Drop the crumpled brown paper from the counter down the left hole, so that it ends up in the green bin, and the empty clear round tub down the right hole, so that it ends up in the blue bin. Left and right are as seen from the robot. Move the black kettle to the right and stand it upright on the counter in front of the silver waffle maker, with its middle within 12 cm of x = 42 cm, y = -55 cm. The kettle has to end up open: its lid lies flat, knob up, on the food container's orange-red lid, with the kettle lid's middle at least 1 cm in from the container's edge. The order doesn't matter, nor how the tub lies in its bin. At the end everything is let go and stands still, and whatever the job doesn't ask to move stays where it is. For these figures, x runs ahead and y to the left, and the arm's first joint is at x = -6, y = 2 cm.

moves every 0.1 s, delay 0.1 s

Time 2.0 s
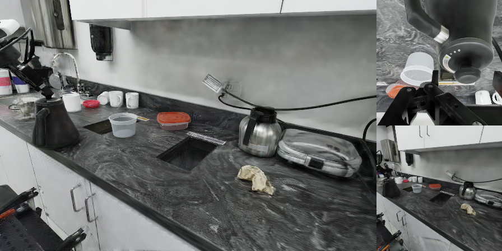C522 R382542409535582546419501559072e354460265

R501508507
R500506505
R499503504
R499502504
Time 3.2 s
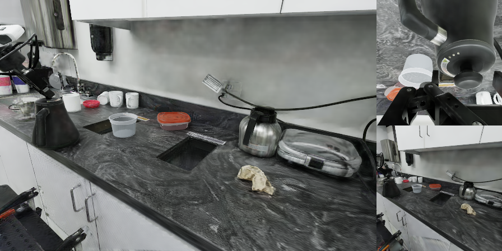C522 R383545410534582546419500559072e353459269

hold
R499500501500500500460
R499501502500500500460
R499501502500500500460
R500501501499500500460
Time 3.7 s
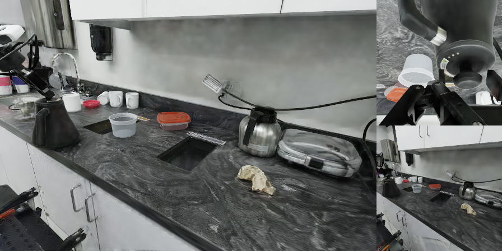C522 R382545410534582547419500559048e353458269

R500501501499500500460
R500500501500500500463
R500500501500500500463
R500500500500500500463
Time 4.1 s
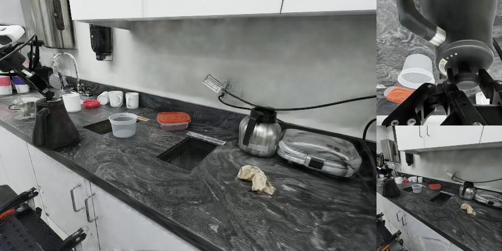C522 R382545411534582546419500559037e353458269

hold
R500491500
R500482500
R507474503499498500490
R516469504498496500490
R529470506498494500490
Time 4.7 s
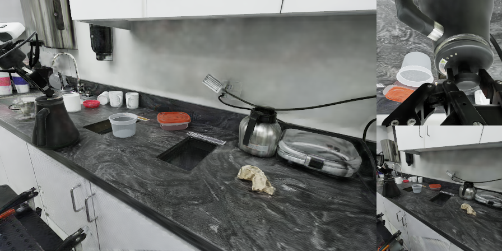C522 R383541413533582547419498559037e354458270

R538475507497492500490
R545484508496491499490
R547492510495490499490
R547500514496489499490
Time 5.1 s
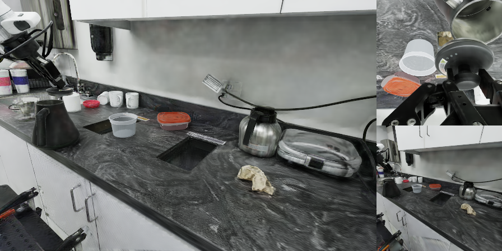C522 R395535415529583548416498554037e357455272

R546505517496488499490
R545509519497489499490
R544512521497489499490
R542513523498490499490
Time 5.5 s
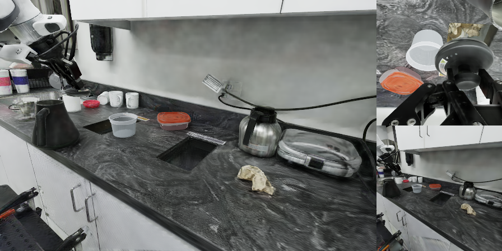C522 R408537418524584548411499546037e364449281

R542513524498490499490
R541514526498491499490
R541514527499491499490
R541514528499492498490
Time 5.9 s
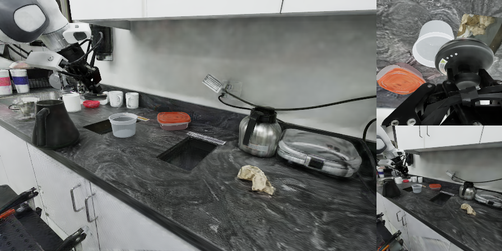C522 R421541424520585549409498541037e373443292

R540514529499492498490
R539514530499492498490
R538513531500492498490
R537513532500492498490
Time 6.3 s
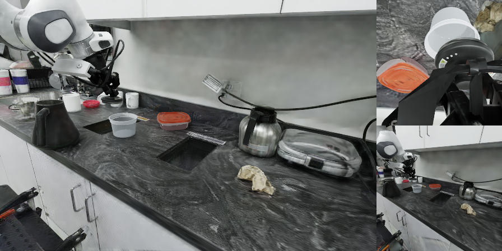C522 R432545430519585549407499537037e381441303

R535513533501493499490
R534513534501493499490
R533512535501493499490
R534512535501494499490
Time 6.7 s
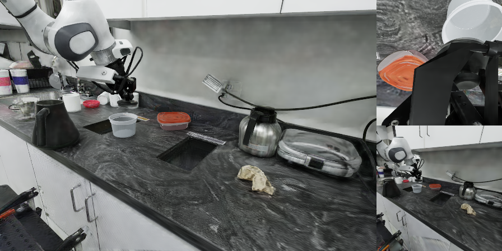C522 R445549438517585550406499533037e391441317

R534511535501494498490
R535511536502494498490
R535511536502494498490
R535511536502494498490
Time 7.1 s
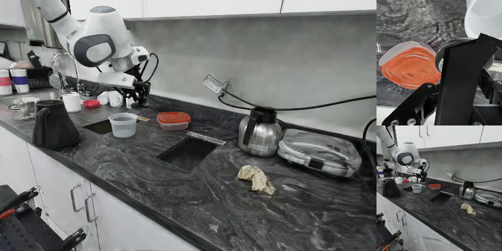C522 R456554446515584552405499530037e397444328

R536511536501494498490
R537510535501494498490
R537510534501494499490
R536510535501494499490
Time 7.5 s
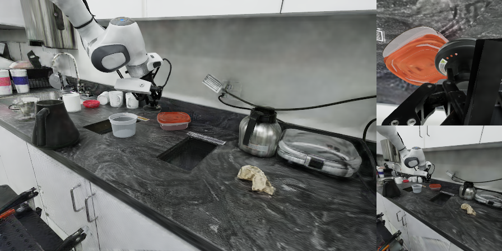C522 R468558454516583553404500528037e403449339

R535509535501493500490
R534509536501493500490
R531508535501494500490
R523505529501495500490
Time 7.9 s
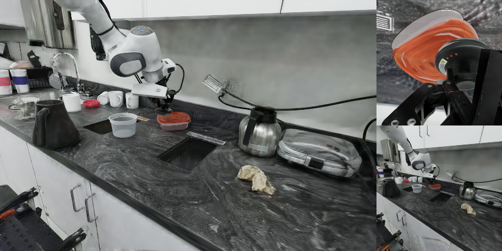C522 R479563461514583554403500525037e409455347

R518504526502495500490
R513502523502494500490
R511500521501494500490
R510498518501495500490
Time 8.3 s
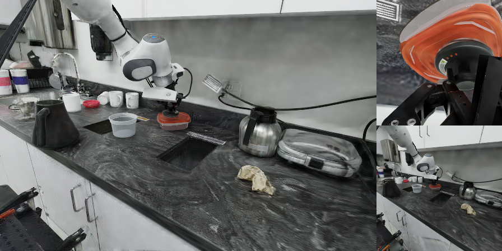C522 R486566466514583555403500524037e414460352

R507497516501495500490
R503498512501495500490
R499500510500495500490
R497501508500496500490
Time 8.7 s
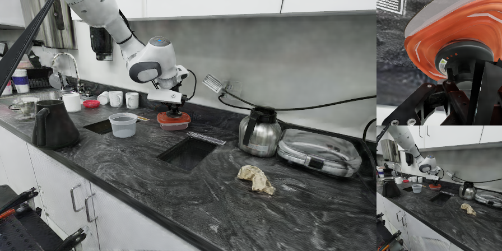C522 R489568469513582555403500523037e417463354

R496502507500496500490
R496502507501496499490
R496502505500496500490
R496502504500496499490
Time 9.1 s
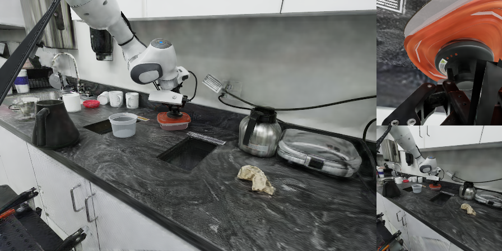C522 R489568470513582556403499523037e418464355

R495502503500496499490
R495502503500496499490
R495502503500497500490
R495502503499497499490
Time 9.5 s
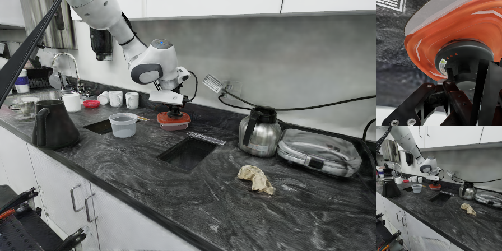C522 R489568470512582556402500522037e418464355

R495502502
R495502502
R496502501
R496502501
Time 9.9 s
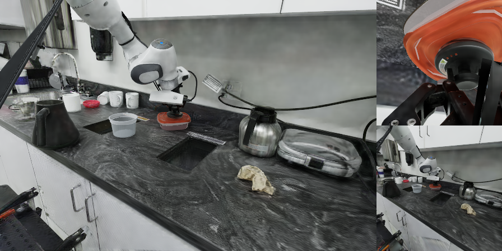C522 R489568471512582556402500520037e418464355

R497502500
R498502499
R499502498
R500502498
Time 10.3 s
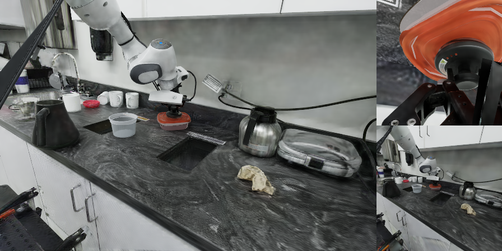C522 R488568471512582556402501520037e418464355

R500502498
R500502498
R500502498
R500502498
